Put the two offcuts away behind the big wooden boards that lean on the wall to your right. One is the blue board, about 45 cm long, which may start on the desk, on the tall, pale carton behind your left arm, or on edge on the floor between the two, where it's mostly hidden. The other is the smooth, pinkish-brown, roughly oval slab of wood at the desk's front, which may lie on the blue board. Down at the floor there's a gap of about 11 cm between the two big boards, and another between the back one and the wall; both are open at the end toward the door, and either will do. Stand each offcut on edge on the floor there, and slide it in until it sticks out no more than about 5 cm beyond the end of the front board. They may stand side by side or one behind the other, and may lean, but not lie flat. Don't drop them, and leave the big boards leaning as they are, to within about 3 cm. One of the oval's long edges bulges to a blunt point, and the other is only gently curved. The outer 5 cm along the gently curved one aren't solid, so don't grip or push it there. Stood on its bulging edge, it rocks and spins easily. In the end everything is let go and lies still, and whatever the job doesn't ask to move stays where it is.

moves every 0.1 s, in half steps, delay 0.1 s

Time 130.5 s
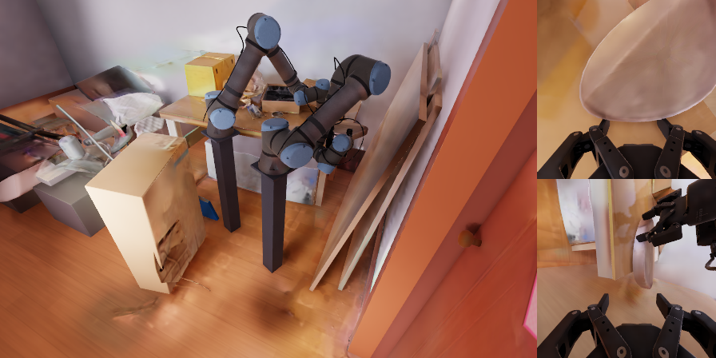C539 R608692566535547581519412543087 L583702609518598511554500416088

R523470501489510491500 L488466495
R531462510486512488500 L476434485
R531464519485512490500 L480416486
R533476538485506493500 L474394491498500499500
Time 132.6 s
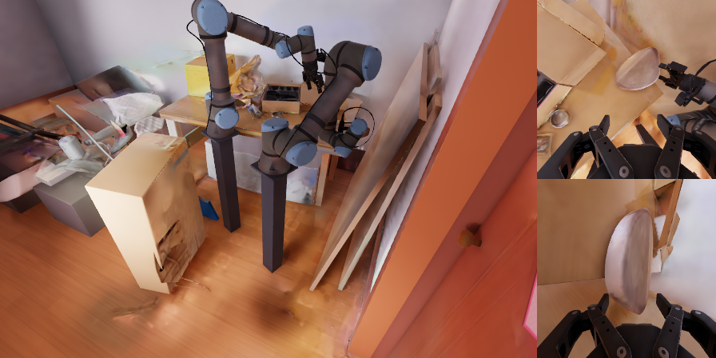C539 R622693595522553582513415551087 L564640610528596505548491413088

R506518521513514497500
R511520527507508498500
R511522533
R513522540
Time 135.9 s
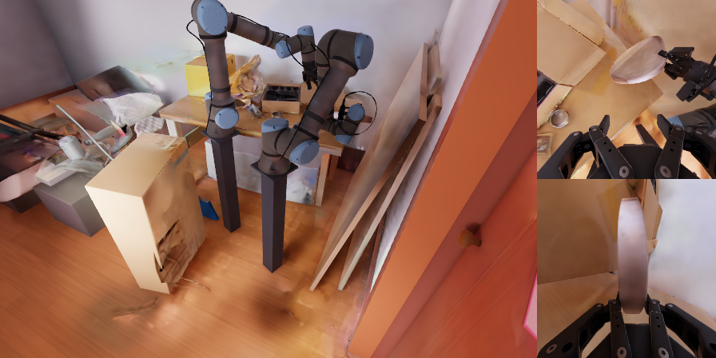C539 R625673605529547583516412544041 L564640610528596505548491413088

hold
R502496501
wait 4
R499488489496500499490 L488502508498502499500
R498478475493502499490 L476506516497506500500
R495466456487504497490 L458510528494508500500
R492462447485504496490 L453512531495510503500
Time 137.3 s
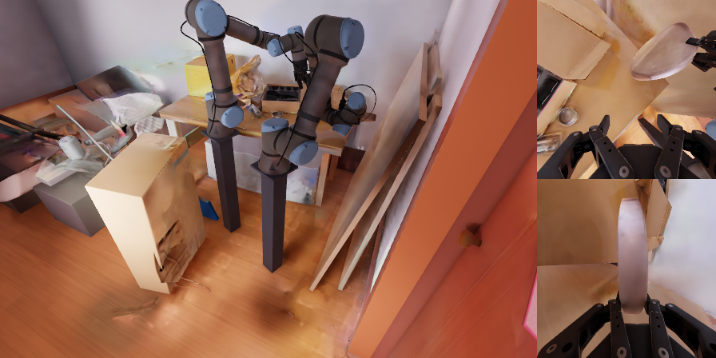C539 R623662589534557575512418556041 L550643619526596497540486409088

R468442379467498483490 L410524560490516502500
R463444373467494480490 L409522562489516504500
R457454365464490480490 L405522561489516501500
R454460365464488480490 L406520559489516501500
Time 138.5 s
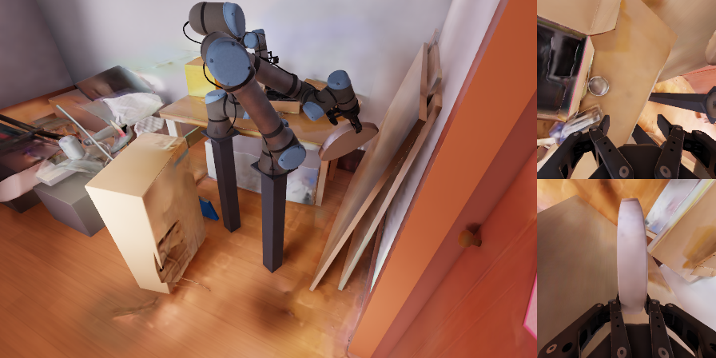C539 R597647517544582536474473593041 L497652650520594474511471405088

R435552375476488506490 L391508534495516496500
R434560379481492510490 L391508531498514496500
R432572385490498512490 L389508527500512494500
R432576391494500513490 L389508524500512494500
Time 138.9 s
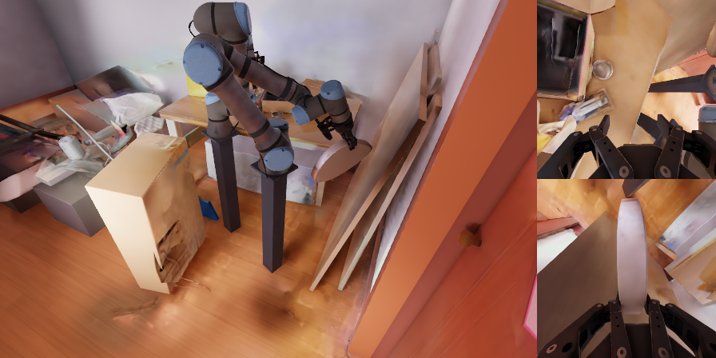C539 R585656494539588527468486594041 L477654656519593470501469405088

R430584397501506514490 L387510520501512493500
R429584401505510512490 L388510516504510493500
R425590406511518509490 L387512510506508492500
R424590410515520507490 L387512507508506494500
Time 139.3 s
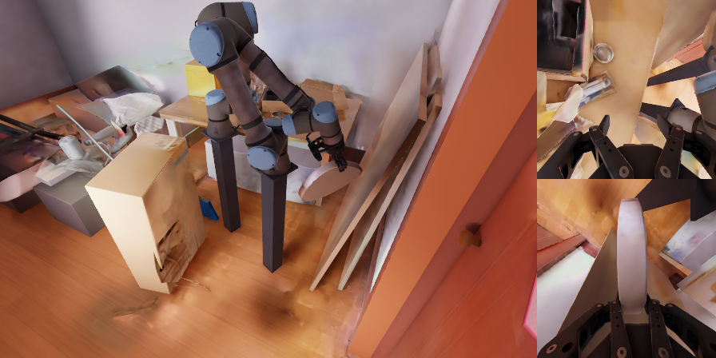C539 R573671475534591526473483595041 L456655660521593470493471405088

R423594415517526504490 L387516504509506492500
R426596417517530501490 L388516500511504493500
R427600418515534497490 L389520496514504493500
R429602420513536497490 L389520493515504494500
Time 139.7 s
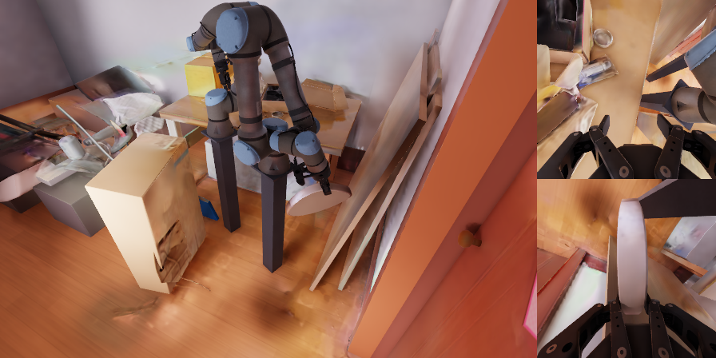C539 R559688458537588528490473596041 L435658661524594475488477403088

R437606419507538498490 L388524490515504494500
R444606417503538500490 L389524486514504496500
R456612416497538503490 L389526483515502497500
R463612414493538505490 L390528481515502497500
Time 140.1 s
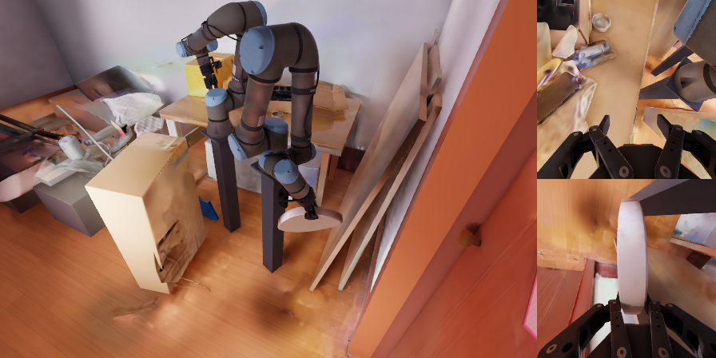C539 R549705445544587523510470595041 L417661659527595483486486402088

R474618413491538508490 L393530478515504497500
R481618411489540509490 L394532477515504497500
R492620413489542509490 L396534475515506497500
R498620415488546508490 L396536475515504497500
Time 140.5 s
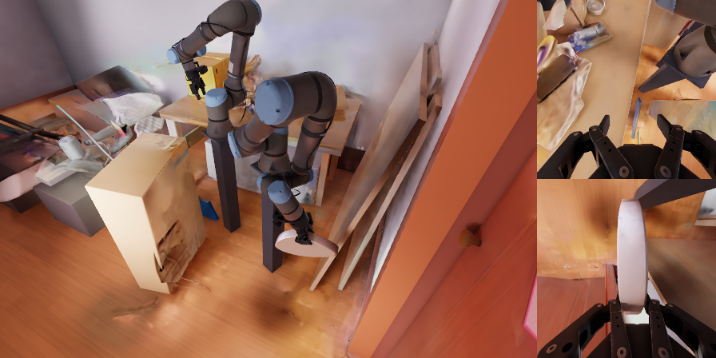C539 R544728425544590504537477590041 L394667655528596493483497402088

R508624418491550508490 L397540474515506497500
R513624422491554508490 L395540472514506499500
R518628429498558506490 L397542471514508499500
R520630436502560504490 L398544469513508500500
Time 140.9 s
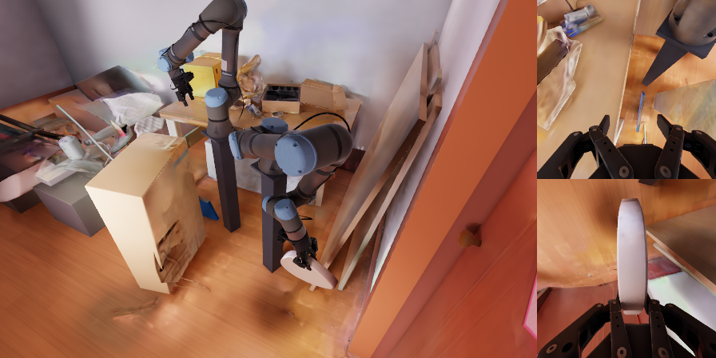C539 R546748411539591487562485577041 L377673650529596500480506402088

R518632444509564502490 L400546466511508499500
R517632452512566505490 L403548463511508499500
R512632461519564505490 L404550462508508499500
R513634466523562506490 L404552459508510499500
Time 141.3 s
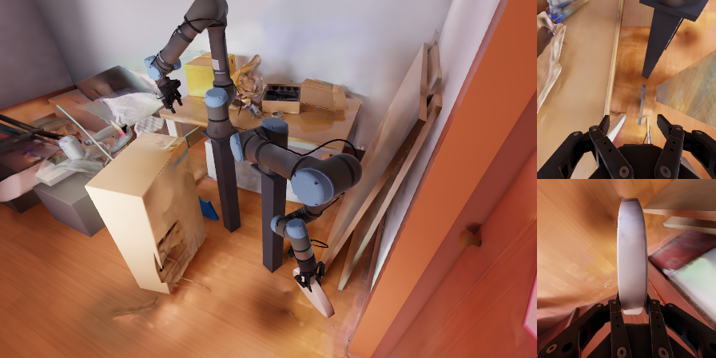C539 R550774399528593476590484541041 L356682643529595506474514405088

R510632472526562509490 L405552457506510500500
R512634476528562510490 L408552454503510500500
R513628482529556512490 L412552455500510500500
R513626487531552510490 L414550454500510500500
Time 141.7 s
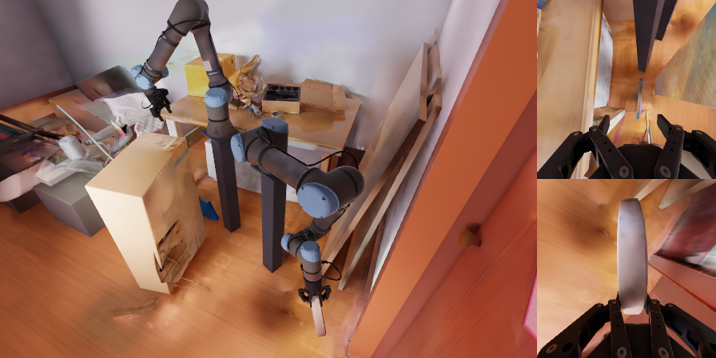C539 R553798393514597483599486500041 L339692636529595507468517407088

R514614496531544510490 L422546456497510500500
R516606503529540509490 L428542458497508500500
R514590509528532507490 L440536466494508500500
R512580510525526505490 L446530468496506499500
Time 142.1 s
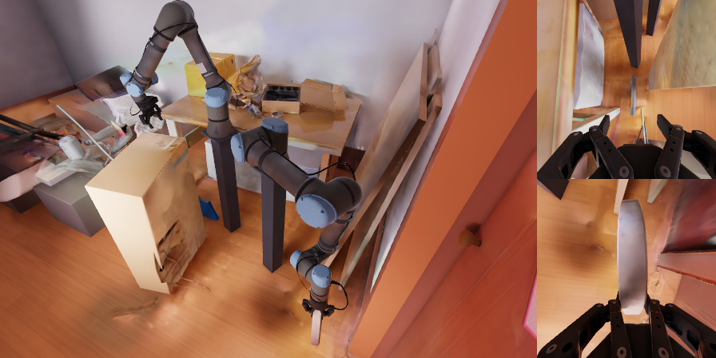C539 R556819391506600499595494471041 L325700628529595504462515409088

R508562512520518501490 L457524474494506500500
R507552514517514501490 L463520479496504499500
R502530510510508501490 L481512489
R498514506504504501490 L491506495
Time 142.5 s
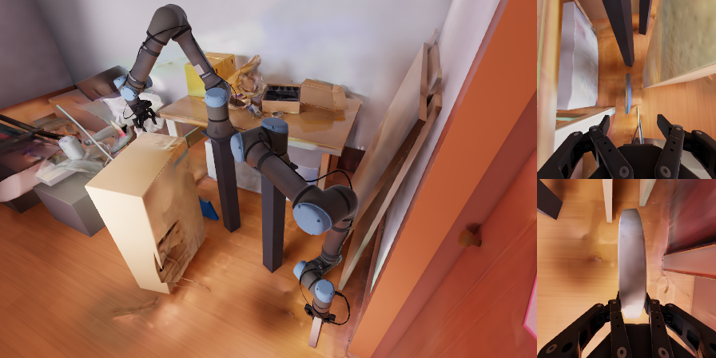C539 R559829392506599510591499459041 L317703624529596500459512410088

R496504505
R495504506
R496504505
R496502505
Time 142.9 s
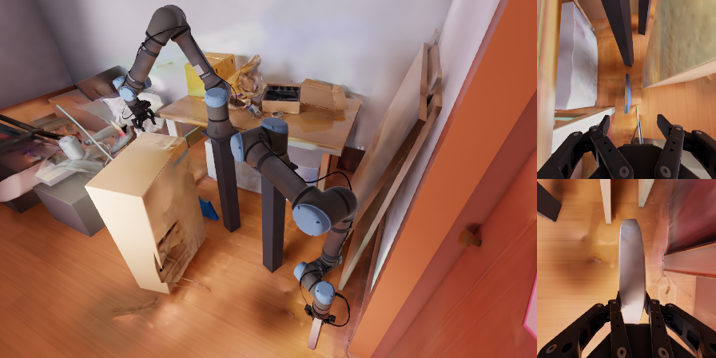C539 R559830392506599511591499458041 L316704623530596499459512410088

R497502503
R497502503
hold
hold
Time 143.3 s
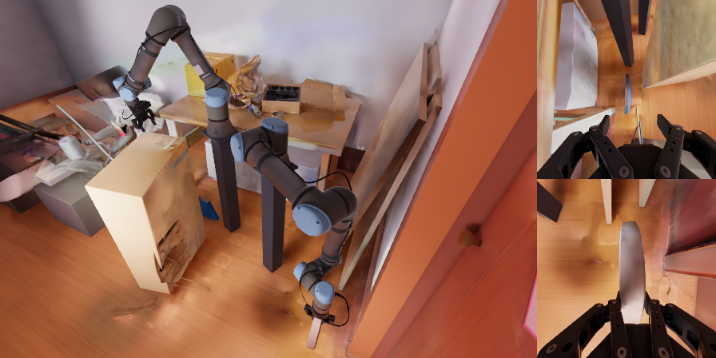C539 R558831393505599511591500458041 L316704623530595500459512410088

hold
hold
hold
hold
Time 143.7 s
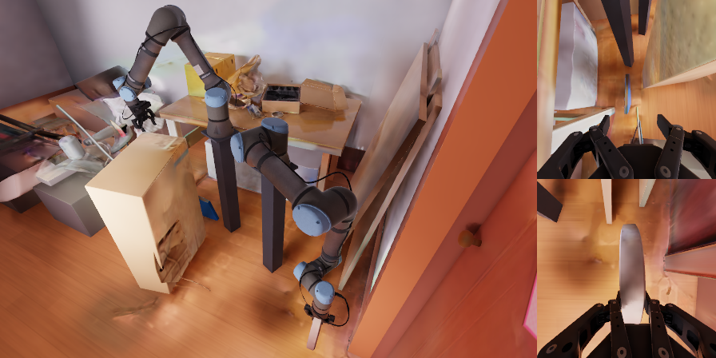C539 R558831393505599511591500458041 L316704623530595500459512410088

hold
hold
hold
hold
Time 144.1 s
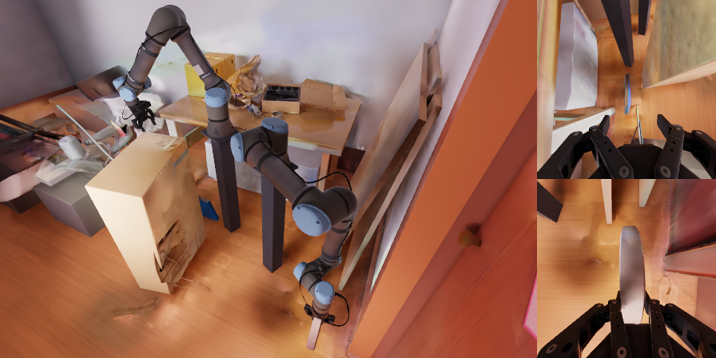C539 R558831393505599511591500458041 L316704623530595500459512410088

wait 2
R500510500 L500520506498502499500
R500522500 L499538510497502495500
R502536501 L499564517494502492500
R502542504 L497576519492500491500
R504550508503500500490 L499600526491500489500
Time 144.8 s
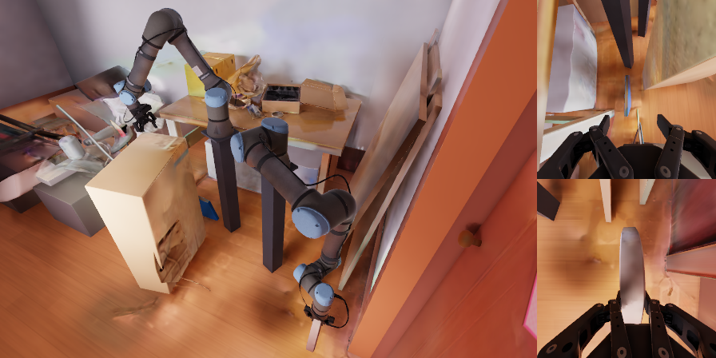C539 R558835393505599511591500458041 L316712625533594497459512410088

R504556511 L497612529490500487500
R508560515505500497490 L499628533487502484500
R509560521505500497490 L499632536487502484500
R512558526509500495490 L503638537486502486494
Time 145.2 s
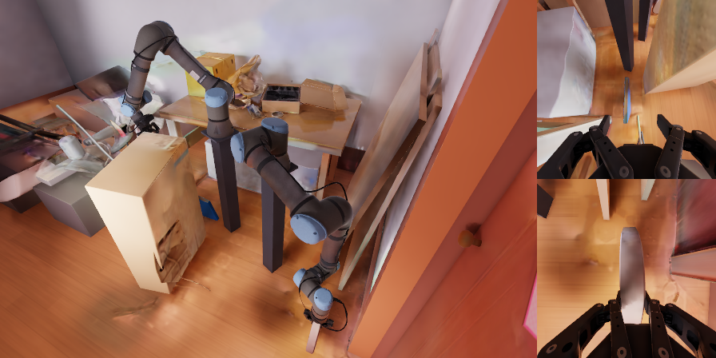C539 R559845395506599513591500458041 L315733630541591490459509409088

R513554532511500496490 L502638535486502486494
R519548539514500493490 L508640530487502487492
R520542545515500494490 L512640529489502488500
R523536550516500493490 L522640524489500491495
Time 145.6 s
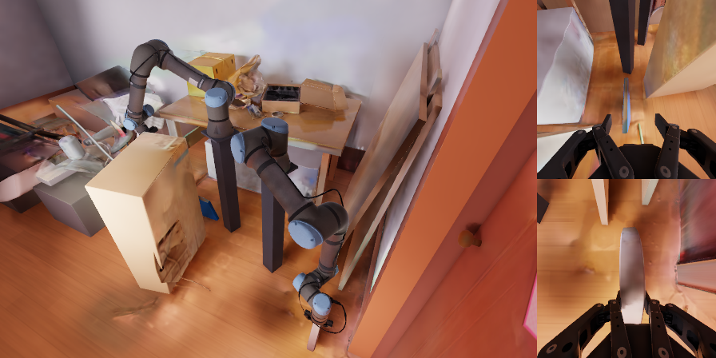C539 R561854400509598519591500458041 L316755636548586483459505409082

R523532550516500493490 L522638521490500494500
R525526555518500491490 L530638517493500496495
R526524556518500491490 L531638516493500499500
R528518557518500491490 L538638514493500499500
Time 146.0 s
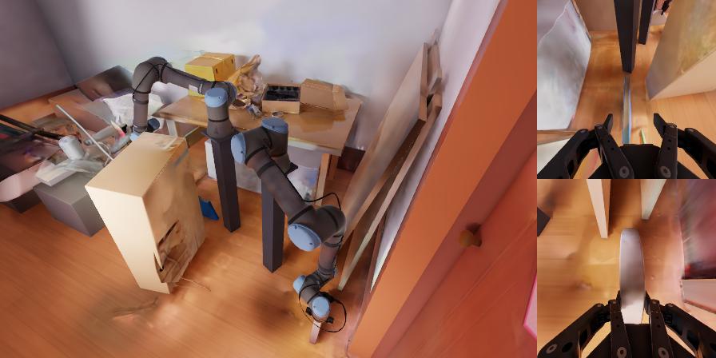C539 R566861411514594530591500458041 L321784640552582478459501409076

R527516559519500490490 L541638513492500501500
R527510559521500491490 L546630507493502502500
R527508559521500491490 L546620504495502503500
R526506553516500493490 L544602495495502503500
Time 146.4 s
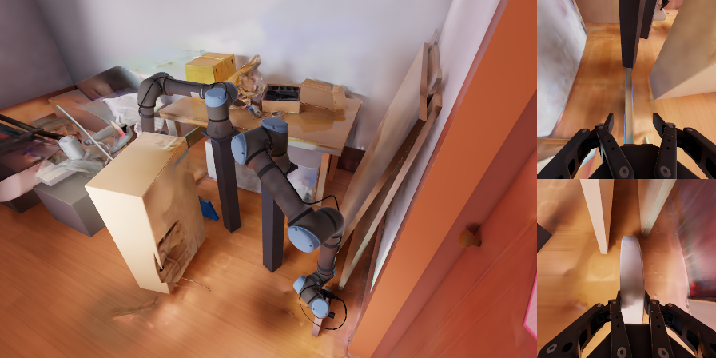C539 R571864421519589542591500458041 L328809642552582474458497409075

R523506548515500492490 L540590492
R516504540512500495490 L534566487497500503500
R512504536511500496490 L529554490497500503500
R500500500500500500490 L500500500500500500500
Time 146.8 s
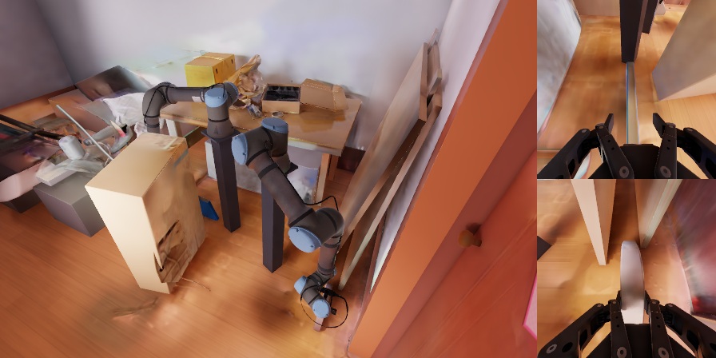C539 R575864427523585548591499458041 L335824641550582472458494409075

R500500500 L500500500
R495498478493500502490 L496492502
R505498497 L504510498
R504498498
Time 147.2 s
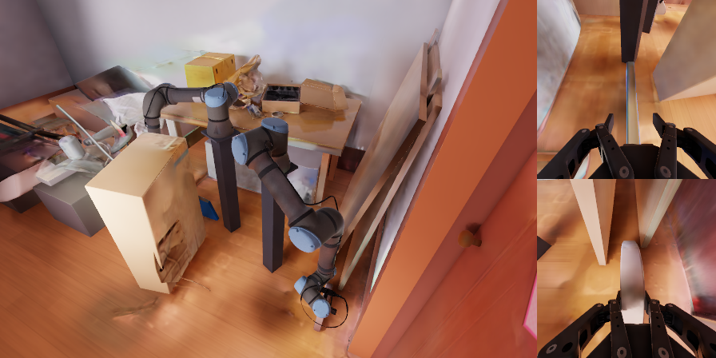C539 R575864427523585548591499458041 L336825640550582472458495409075

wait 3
R501500498
R498502499
R497504497
R494504500
R493506502
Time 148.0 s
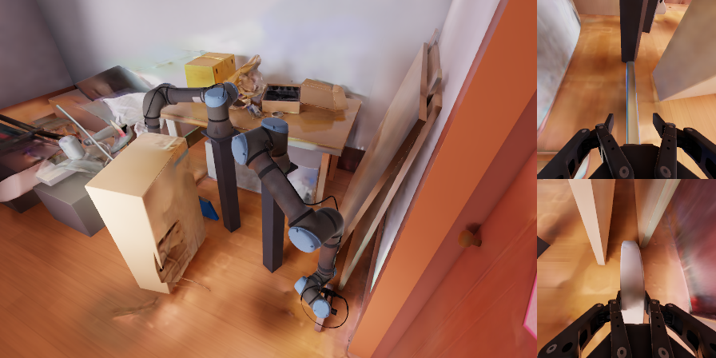C539 R575864427523585547591499458041 L336825640550582472458495409075

R492506501
R490508502
R500500500
R500500500
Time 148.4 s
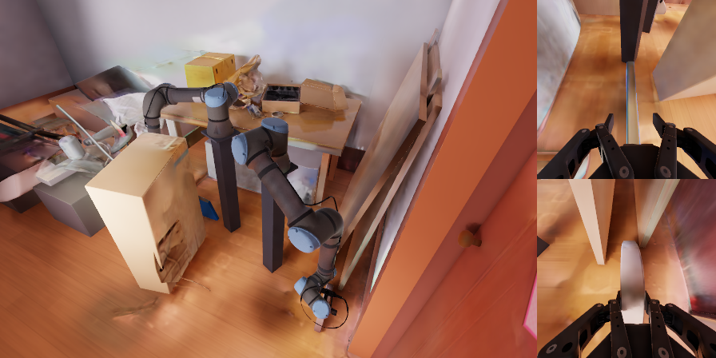C539 R576864426524585547591498458041 L336825640550582472458495409075

hold
R500504500
R495502503
R495502503
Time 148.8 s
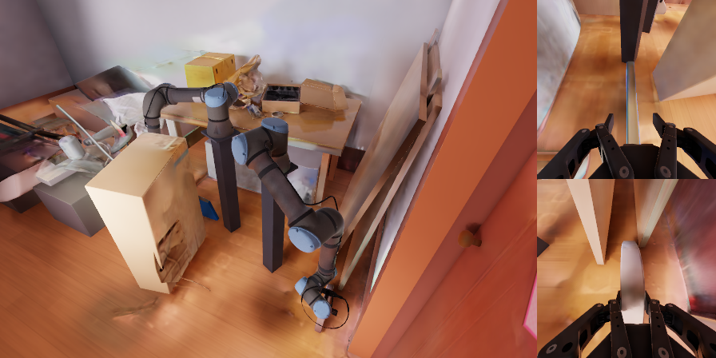C539 R576864426523585547591499458041 L336825640550582472458495409075

R496502502
hold
hold
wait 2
R499500502500500497526 L509514495499500502500
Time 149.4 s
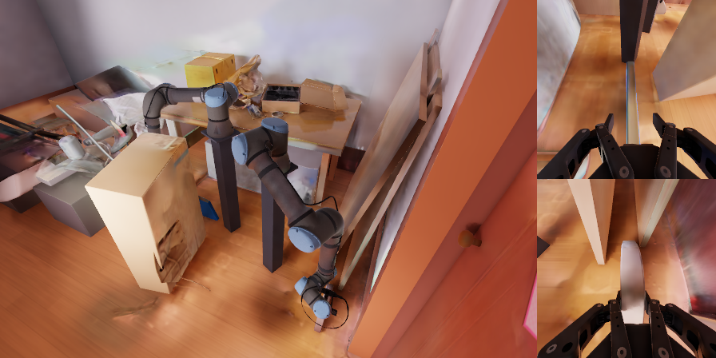C539 R576864426523585547591499458041 L336825640550582472458495409075

R499500502500500497526 L517530489
R500498500501500498526 L528546482497500503500
R500498500500500500518 L531554479
R500488494500500500505 L532556477
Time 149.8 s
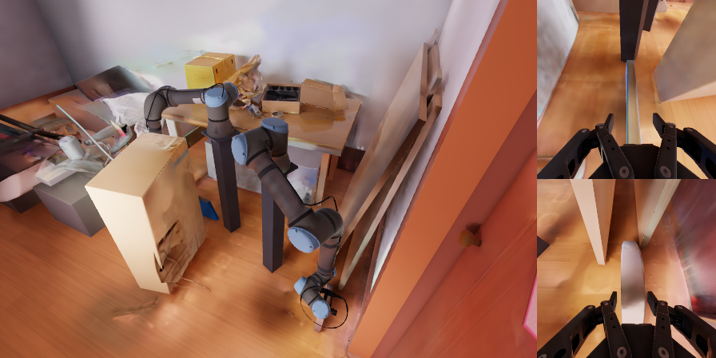C539 R575864426524585548591498458060 L338830639550582471458494409075

R499478486 L531556476499502502500
R495464481 L527546481
R493458481 L521540484
R491452479 L519536487
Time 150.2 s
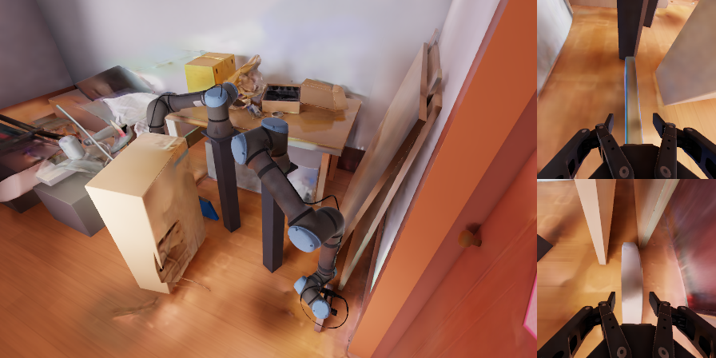C539 R575861425524585548591498458066 L345840635548582470457492410075

R492452478 L519538487
R493458481 L520536485
R494464482 L519534487
R496480489 L511520491500500500460
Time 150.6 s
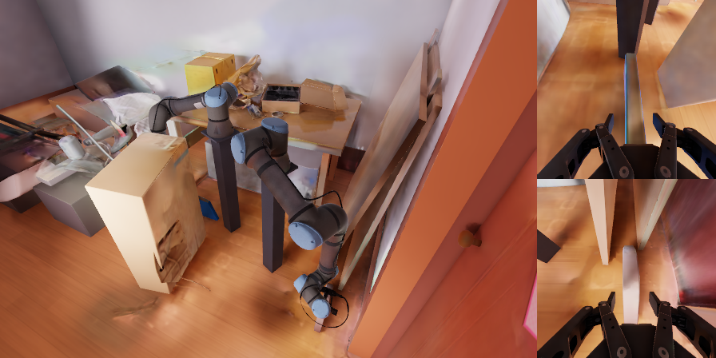C539 R573853422524585548591498458066 L348847632548582470457492410075

R500490494 L503508497500500500460
L498500499500500500460
L497500500500500500460
L497500500500500500460
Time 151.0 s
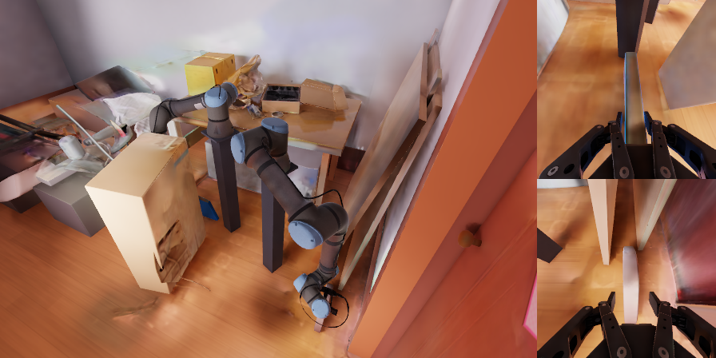C539 R572850421524585548591498458066 L350849631548582470457492410040

L497500500502500501464
L498500499502500501464
L498500499502500501464
hold
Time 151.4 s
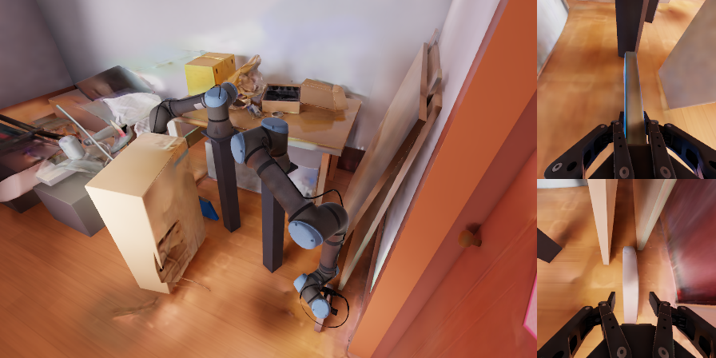C539 R572850420524585548591498458066 L350850631548583471457493410036

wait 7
L496486502
L495472503
L489454504
L485444506
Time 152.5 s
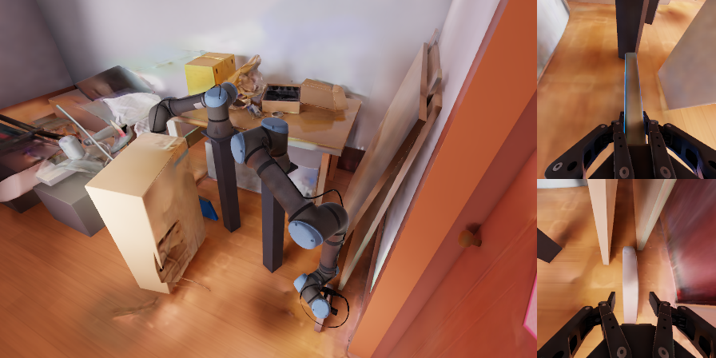C539 R572850420524585548591498458066 L350847631548582471457493410035

L485438506
L486438507
L488448505
L491456505
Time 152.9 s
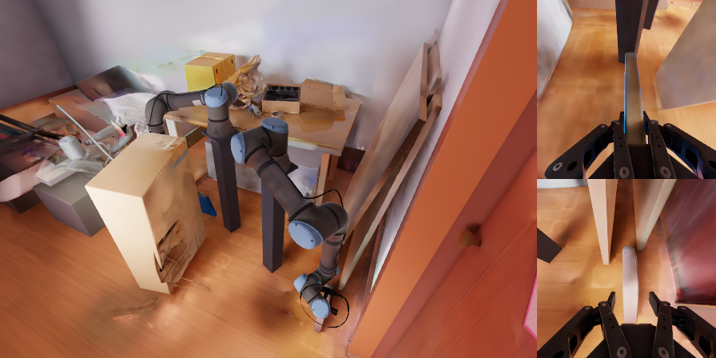C539 R572850420524585548591498458066 L348836632548583471457493410035

L492474504
L495488503
L496498502
L496498502
